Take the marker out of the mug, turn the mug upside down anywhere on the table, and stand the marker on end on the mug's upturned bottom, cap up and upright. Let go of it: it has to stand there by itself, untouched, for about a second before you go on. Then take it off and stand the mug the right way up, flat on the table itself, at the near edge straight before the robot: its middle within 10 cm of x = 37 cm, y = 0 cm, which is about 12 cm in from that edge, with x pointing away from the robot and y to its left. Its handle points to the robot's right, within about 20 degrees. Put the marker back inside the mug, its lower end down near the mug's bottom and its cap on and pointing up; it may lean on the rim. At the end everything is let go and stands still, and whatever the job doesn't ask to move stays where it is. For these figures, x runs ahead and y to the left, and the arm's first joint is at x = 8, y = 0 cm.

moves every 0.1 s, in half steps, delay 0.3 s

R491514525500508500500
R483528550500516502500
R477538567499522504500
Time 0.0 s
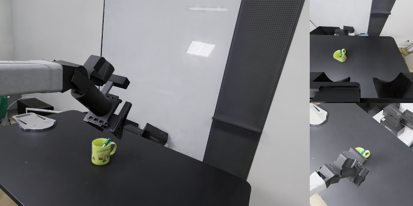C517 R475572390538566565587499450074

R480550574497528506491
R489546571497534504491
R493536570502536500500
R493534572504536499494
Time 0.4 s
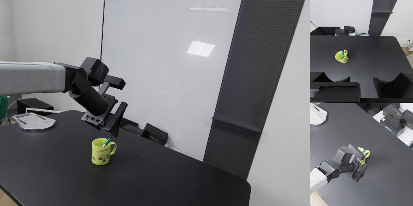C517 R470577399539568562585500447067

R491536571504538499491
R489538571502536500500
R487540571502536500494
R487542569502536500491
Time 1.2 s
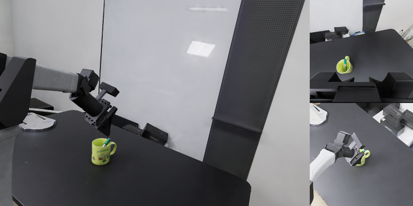C517 R462588424553568551567502426051

R479560549491534502492
R480560543489532502490
R483558537489530502500
R489550516488524500500
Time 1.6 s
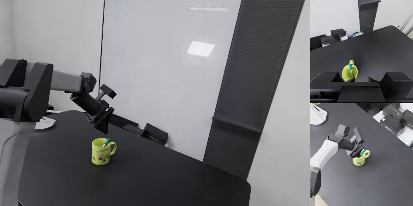C517 R458594437559568544557504418032

R490546508488522500500
R493544503488520500500
R492542509488518498500
R491544504486514497500
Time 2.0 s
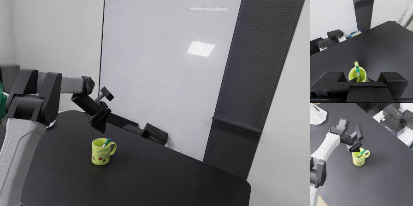C517 R455599446562569537547505412032

R492544499486512497500
R493542493486510499500
R496540491486510497500
R497538493486510497500
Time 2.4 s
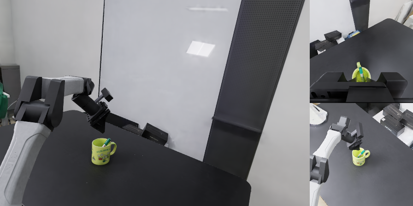C517 R454601451564569534541507409032

R495538495486508497500
R493538493486506497500
R497536485486506497500
R499534482486504497500
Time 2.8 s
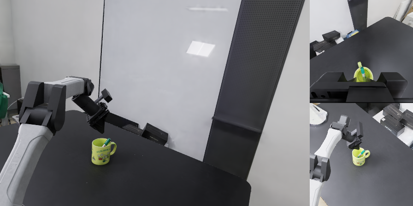C517 R453602453564570531538507408032

R501532484486504497500
R501530486489502496500
R501530486489502496500
R501532484489502496500
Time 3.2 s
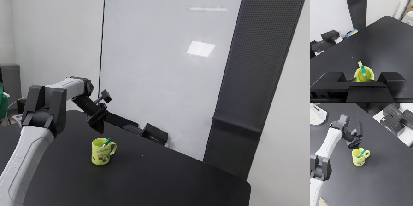C517 R453603453564571530536506407032

R501530486488502498500
R500528488490500498500
R500520492492500499500
R499506496
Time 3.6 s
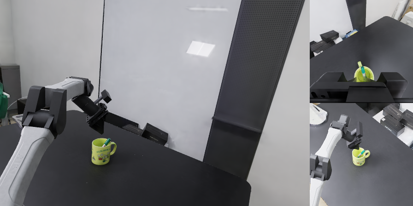C517 R453604452565570528536504407032

R500496502
R499494504
R499494504
R501494504
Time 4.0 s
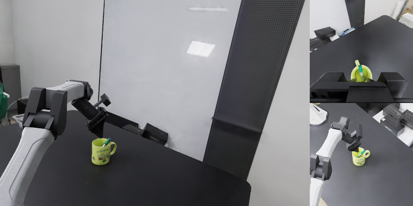C517 R453607451566571525536499407032

R499494504
R499494504
R499494504
R499494504
R500494502
R500498502
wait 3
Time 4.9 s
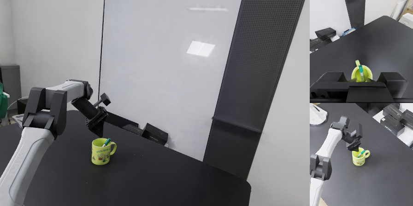C517 R453607451566571526536500407032

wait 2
R504508499497488506500
R508516500494474509500
R512526500493464513500
R515512509499458516500
R521498526510468514500
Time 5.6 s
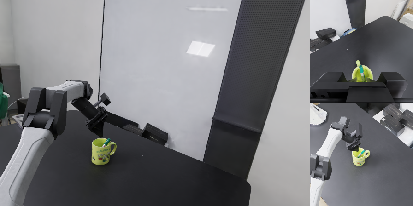C517 R452610451565572526539497408032

R520492536516478511500
R512496535515486507500
R504494523511490506500
R503500515509492506500
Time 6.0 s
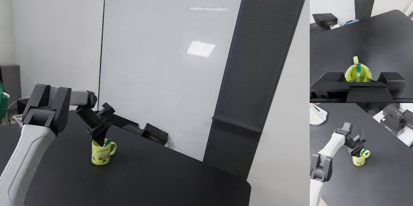C517 R456618450557577530552495414032

R507508507505494505500
R509512504503496505500
R513510505
R513512505
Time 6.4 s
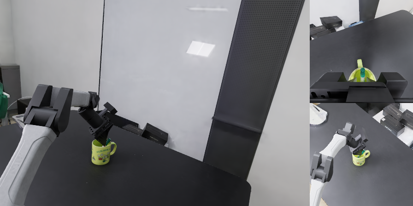C517 R455619453555576535554499416032

R514520503
R512526500
R511524498
R509524496
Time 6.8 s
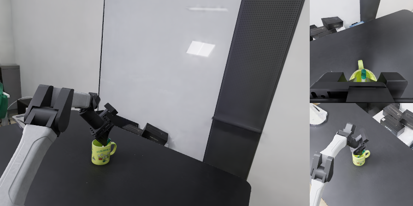C517 R456619454555575536555501416032

R507524493495498503500
R508526491495498503500
R506524491495496503500
R508524491495498503500
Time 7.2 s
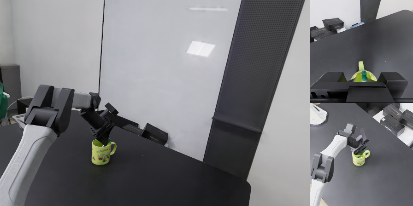C517 R457619455555575537555502416032

R505518493495498503500
R504506499
hold
hold
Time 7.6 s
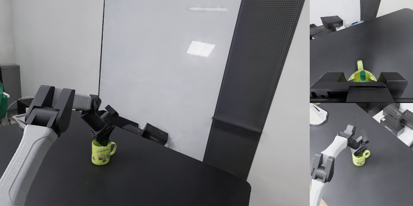C517 R457622454554576536555500417032

hold
hold
hold
R498502500500500500468
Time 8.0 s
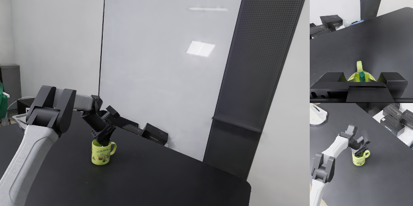C517 R458622454553576536556501417032

R498502500500500500468
R507456505508500487482
R515410509517500477487
R519366510525502464487
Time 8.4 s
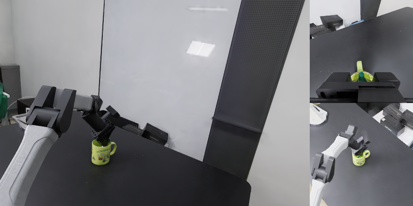C517 R458622454553576537556501417014

R519322510533504455487
R512334514533504464490
R514324513538498462490
R522332502536496462490
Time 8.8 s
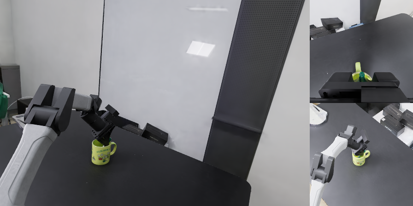C517 R460617453560570538556497417014

R548362485529484463490
R568376482530472469490
R557398490527476477490
R569408499530470481490
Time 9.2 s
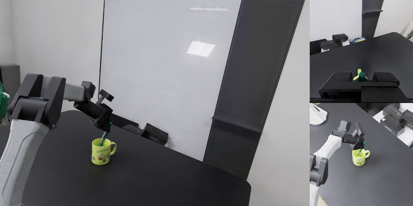C517 R461599453567554550561498420014

R569414503532462482490
R562446493530454483490
R564462494532452482490
R546462507532460484490
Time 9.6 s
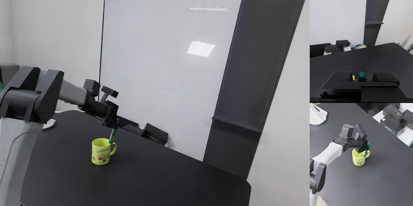C517 R472594448564545562570497429014

R528476515529464485490
R516482521529466487490
R517500519529468487490
R514498515522478490490
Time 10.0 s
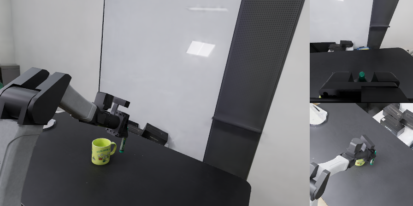C517 R483600443555540573581498441014

R521518510518482491490
R519526510518482491490
R519534508518482493490
R517528505514486492490
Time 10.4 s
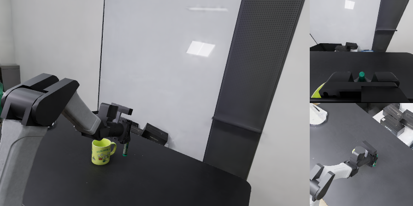C517 R485605443546532582587500451014

R513516508513490494490
R508500514516492493490
R505496515516494493490
R508498512511496494490
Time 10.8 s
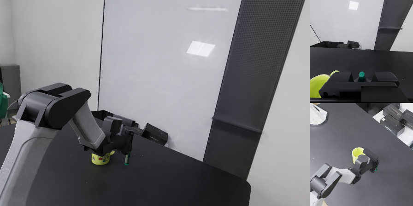C517 R488616442541531586590500457014

R509502506509498496490
R509498506507498497490
R507498505507500497490
R507500505507500497490
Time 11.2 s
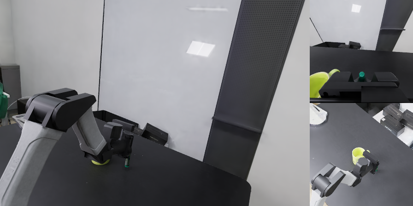C517 R488619444539527588592500460014

R507502505505500497490
R506502503
R506500501
R504500499
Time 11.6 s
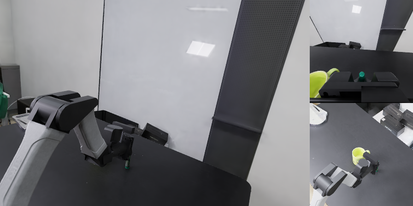C517 R488620444539525589592500460014

R504502499
R504502499
R504502499
R504502499
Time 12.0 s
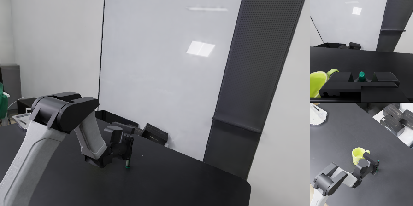C517 R488620444538524589592500460014

R504502499
hold
hold
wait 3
R500502500500502500533
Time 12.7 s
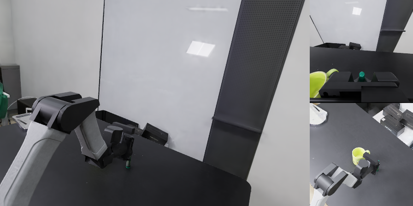C517 R488620444538524589592500460014

R500502500500502500533
R490488478500502500530
R480470457500500500508
R457442457493500503500
R441402477491498504500
R432384514487498506500
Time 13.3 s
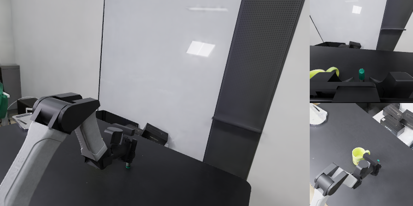C517 R487624441538528588592500460047

R419402531478496510500
R429440531475498514500
R431472520464500518494
R427490509457502520494
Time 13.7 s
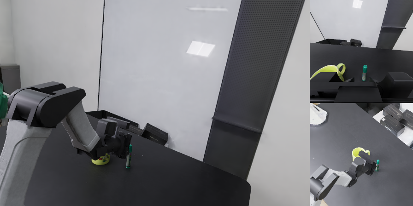C517 R478611440536534587593499463046

R442488505464504516500
R432492514464502516500
R424514514458502517500
R438524507461502515500
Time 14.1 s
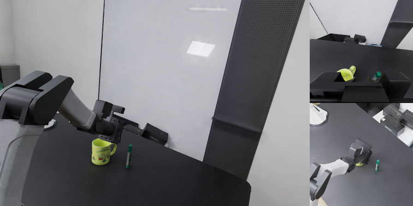C517 R469605446531549582594500465041

R433520502461502515495
R437512498463502513495
R442502507467502512500
R453498499478502508500
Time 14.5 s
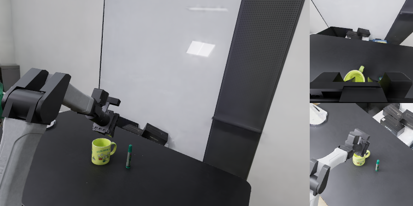C517 R459607451525564573594501467037

R456498494478502508500
R463500493480504506500
R467496504482504507500
R465494502487502506500
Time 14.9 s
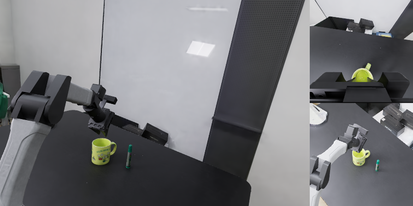C517 R452608453522574564595501467036

R467492500489502504500
R467490500489502504500
R469488504491502504500
R468488506491500502500
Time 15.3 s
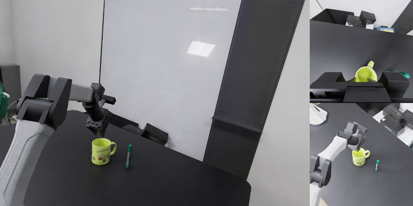C517 R449609454520579558594501467036

R473488503493500503500
R478490500
R482490499
R484488501
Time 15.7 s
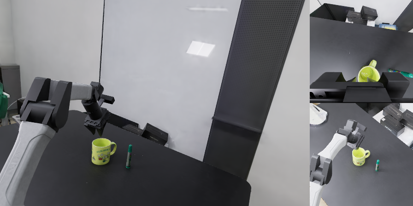C517 R447609456519582554594500467036

R485486505
R484484507
R486484508
R491488506
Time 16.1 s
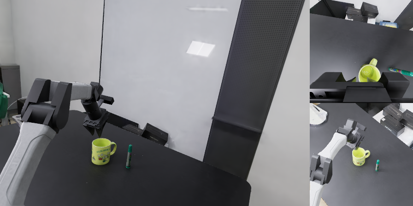C517 R446610454518584551594500467036

R497492504
R504496501
R504498499
R504498499
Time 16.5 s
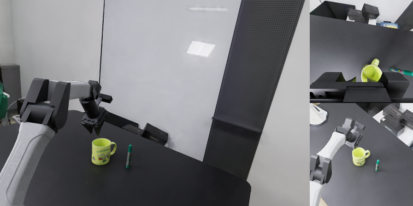C517 R444608455517583553594501467036

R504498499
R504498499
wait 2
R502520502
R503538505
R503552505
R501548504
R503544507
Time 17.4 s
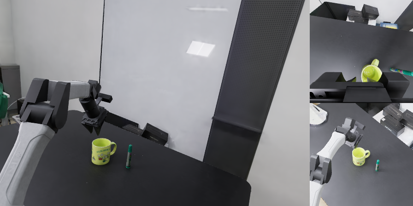C517 R444609456518583553594501467036

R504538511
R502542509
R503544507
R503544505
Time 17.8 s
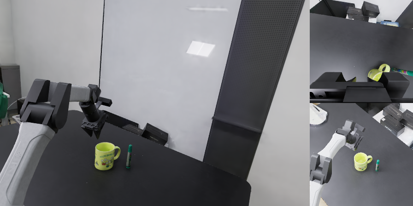C517 R444613456518583553594501467036

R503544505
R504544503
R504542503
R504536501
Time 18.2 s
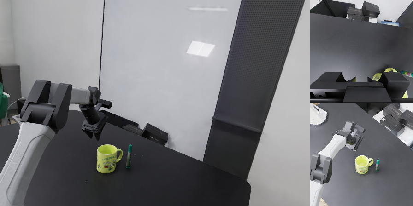C517 R444616456518582554594501467036

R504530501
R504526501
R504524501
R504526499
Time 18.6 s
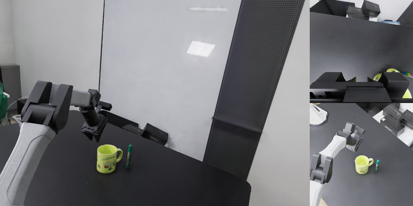C517 R444618457518582554594501467036

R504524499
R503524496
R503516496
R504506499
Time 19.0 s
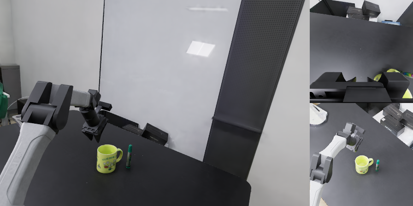C517 R444619457518582554594501467036

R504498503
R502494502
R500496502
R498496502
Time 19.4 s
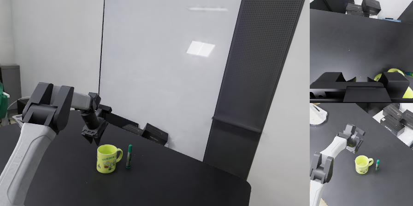C517 R445622457518583553594501467036

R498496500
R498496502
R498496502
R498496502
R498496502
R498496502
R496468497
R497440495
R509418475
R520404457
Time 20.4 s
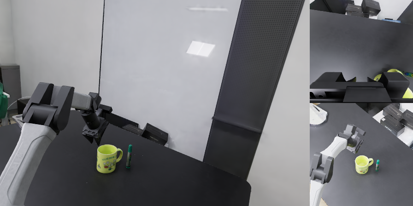C517 R445622457518583553594500467036

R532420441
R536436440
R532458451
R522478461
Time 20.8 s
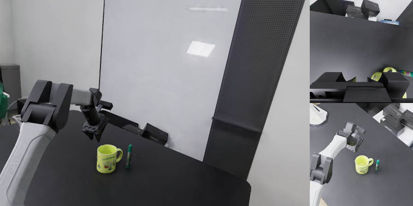C517 R447614453518583552594500467036

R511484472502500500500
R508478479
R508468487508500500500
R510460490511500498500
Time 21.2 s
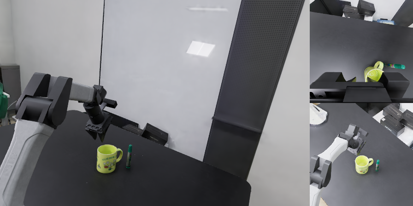C517 R452612445519585550594499466036

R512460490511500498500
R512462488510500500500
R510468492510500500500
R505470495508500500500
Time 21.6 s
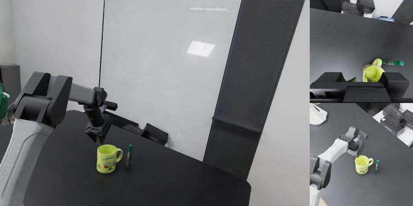C517 R453612443519585549594499466036

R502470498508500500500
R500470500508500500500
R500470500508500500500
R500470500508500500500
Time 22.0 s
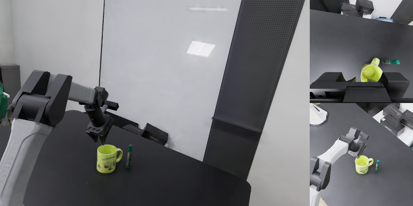C517 R454612442519585550594499465036

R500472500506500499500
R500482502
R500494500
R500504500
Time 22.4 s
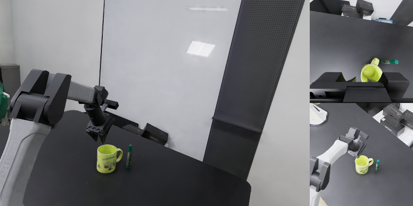C517 R454609442519583552594500465036

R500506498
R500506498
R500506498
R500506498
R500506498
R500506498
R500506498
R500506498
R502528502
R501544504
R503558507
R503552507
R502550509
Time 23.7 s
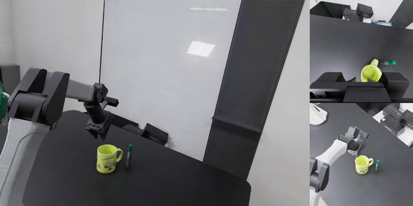C517 R454608442520582553594500465036

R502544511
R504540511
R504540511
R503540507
